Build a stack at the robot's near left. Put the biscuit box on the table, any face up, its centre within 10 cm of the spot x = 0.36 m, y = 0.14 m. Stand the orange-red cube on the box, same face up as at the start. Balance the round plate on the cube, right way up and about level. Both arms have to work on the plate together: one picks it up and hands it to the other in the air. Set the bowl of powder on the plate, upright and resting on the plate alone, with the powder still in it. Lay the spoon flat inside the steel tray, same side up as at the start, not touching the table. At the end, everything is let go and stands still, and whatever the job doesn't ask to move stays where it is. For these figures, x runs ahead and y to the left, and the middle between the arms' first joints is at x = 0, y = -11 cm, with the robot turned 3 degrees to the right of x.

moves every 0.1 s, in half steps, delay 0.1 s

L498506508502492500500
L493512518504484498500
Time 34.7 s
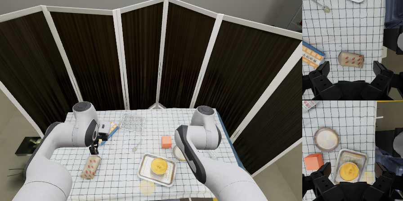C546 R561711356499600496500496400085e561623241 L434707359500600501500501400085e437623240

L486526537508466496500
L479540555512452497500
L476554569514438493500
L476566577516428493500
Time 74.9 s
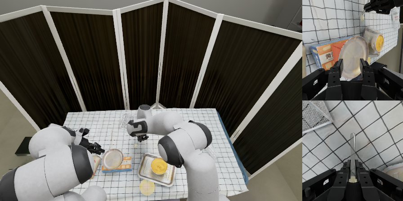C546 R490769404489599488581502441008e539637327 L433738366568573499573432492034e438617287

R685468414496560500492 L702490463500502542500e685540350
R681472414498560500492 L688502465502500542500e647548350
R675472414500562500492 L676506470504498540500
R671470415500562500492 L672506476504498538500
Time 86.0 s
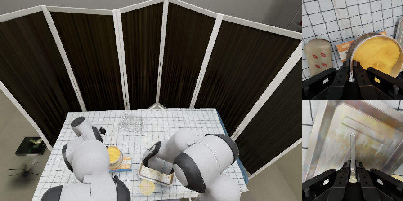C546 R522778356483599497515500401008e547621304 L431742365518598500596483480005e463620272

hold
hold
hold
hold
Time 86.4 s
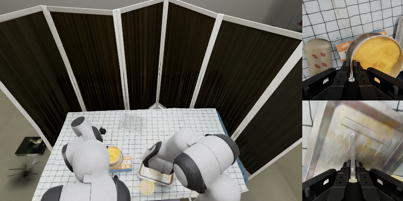C546 R522778356483599497515500401008e547621304 L432742365518598500596482480005e463620272

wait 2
R498504500 L500504500502500502495
R500508500 L500508500
R500510500 L500510500504500504495
R500514500 L500514500504500506495
R498514500 L500512502504500506495
R498514500 L500510504504498506495
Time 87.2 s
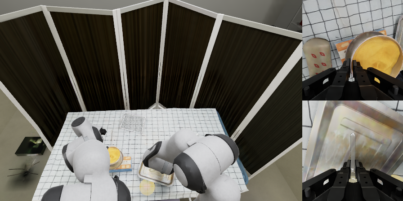C546 R522778356483599498514500401008e547621304 L432742364517598499596483480005e463620271

R498514502500498500520 L498508506504498504518
R498514502500498500520 L496508506506498504518
R498514502500498500519 L496508506506500504516
R496512502500496500509 L496508504504500504507
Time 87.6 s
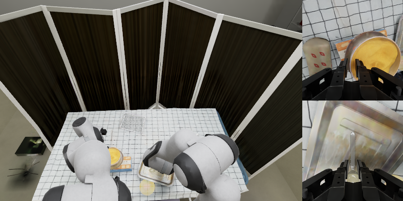C546 R522779356483598498514500401028e547621304 L432742365516599500597484480023e464620271

R498512504 L500508502
R498510506 L502508500
R499506510 L502506500
R499502510 L502504500
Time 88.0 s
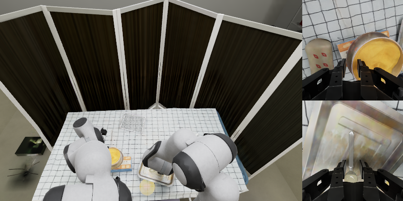C546 R522780355483598497516500401028e547622306 L432743365514599500597486480023e464620271

R502500506
hold
hold
R502482498 L498480502
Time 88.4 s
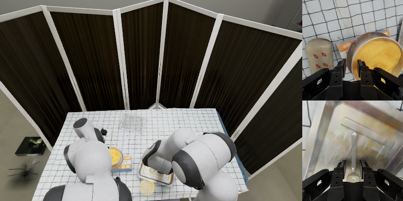C546 R522780356483598497515500401028e547622306 L432743365515599501597486480023e464620271

R504468498 L496462502
R508442498500500500540 L490432501500500498540
R512418497498502500540 L484404499500500498540
R513390489498504500540 L474380497500500498540
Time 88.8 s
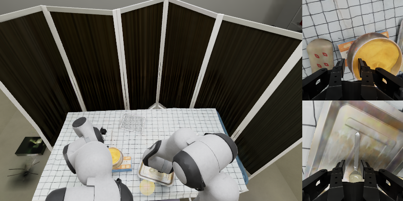C546 R522778358483599498517501401036e548621304 L431740365515599502597485481031e466621269

R513368481498504500540 L462366492498502500540
R514362473498504500535 L465384488496504502540
R516362469498504500526 L469406486496504502531
R518390467498504498516 L479442487494504502521
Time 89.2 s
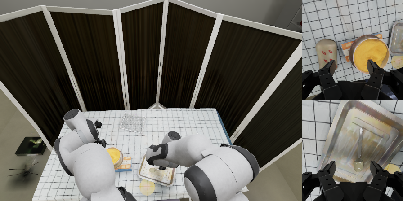C546 R521760361482598498517501401078e555616287 L427723366516599504597485481072e470624263

R520418467498504498507 L483468485494504500512
R520454465496504496500 L485482485492504500500
R520478467494504496500 L485488485492504500500
R518492469494502494500 L485488485492504500500
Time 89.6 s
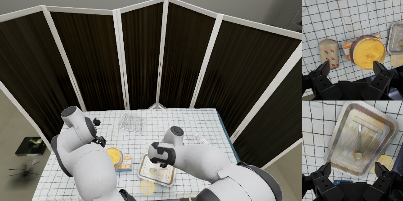C546 R521751360480598500516503401085e559615275 L427720366515599504597486481085e472624262

R518498471494502494500 L487488487494504500500
R516498473494502494500 L488488491
R515498475494504496500 L492490496
R513496479496504496500 L496494498
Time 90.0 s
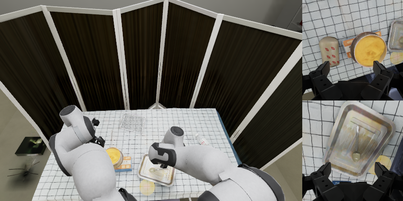C546 R522751359482598498516501401085e559615274 L426719365515599502597485481085e471624262

R511494487
R506494492
R502496496
hold
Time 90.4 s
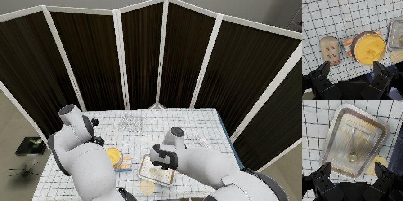C546 R524750356483599497515500401085e560615271 L425718364516599501597485480085e471624262

hold
R496502502
R496502502
R496502502
R496502502
R496502502
R496502502
R498502502
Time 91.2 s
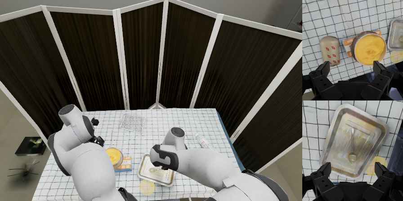C546 R524750356483599498515500401085e561615270 L425718364516599501597485480085e471624262

R498502504
R500502504
R500502504
R498502504
R498502504
R498500504
R498500504
hold
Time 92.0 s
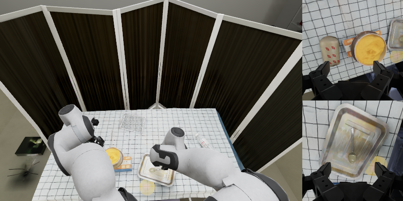C546 R524750356483599497515500401085e561615271 L425718364516599501597485480085e471624262

hold
hold
hold
hold
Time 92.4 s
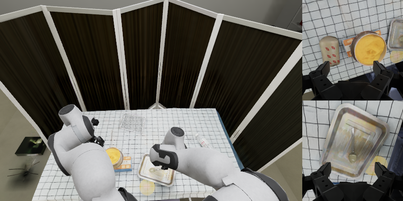C546 R524750356483599497515500401085e560615271 L425718364516599501597485480085e471624262

hold
hold
hold
hold
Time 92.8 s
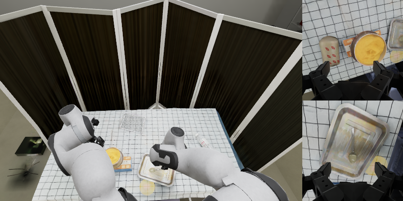C546 R524750356483599497515500401085e560615271 L425718364516599501597485480085e471624262

hold
hold
hold
hold
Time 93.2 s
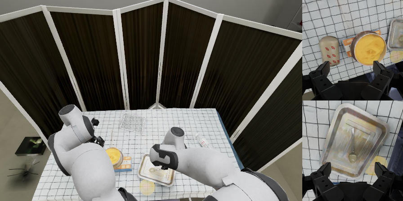C546 R524750356483599497515500401085e560615271 L425718364516599501597485480085e471624262

done
